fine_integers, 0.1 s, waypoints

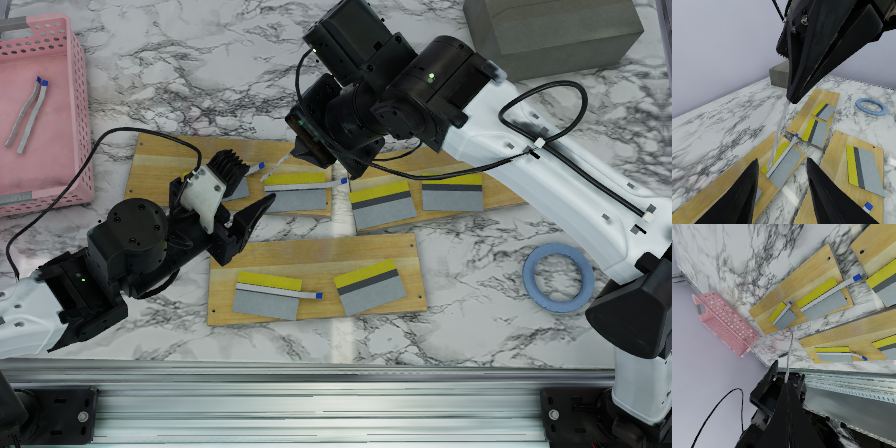R 303 23 209, 8 56 -83, -57 -65 -50, 1. L 271 82 164, 66 -68 -31, -73 -69 -3, 49. Camera 8 -10 849, 30 -1 -95, 0 -100 1
30330,2293,20943,-24217,7936,1340,65,27062,8169,16388,20461,-9050,15029,4886

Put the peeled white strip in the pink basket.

30461,2589,21079,-24147,7797,1258,0,27237,8352,16400,20616,-8766,15242,4929
